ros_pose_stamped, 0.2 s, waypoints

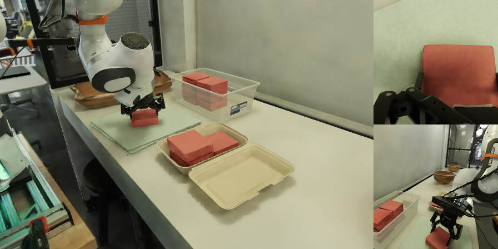R 453 53 30, 26 47 -85, 88 -48 0, 88. Camera 25 -689 409, 58 68 -45, 75 -66 -5
pose: {position: {x: 0.4530, y: 0.0535, z: 0.0299}, orientation: {x: -0.826, y: -0.490, z: -0.240, w: 0.140}}
gripper: {position: 0.0884}

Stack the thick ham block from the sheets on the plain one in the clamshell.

pose: {position: {x: 0.4518, y: 0.0531, z: 0.0298}, orientation: {x: -0.836, y: -0.497, z: -0.201, w: 0.119}}
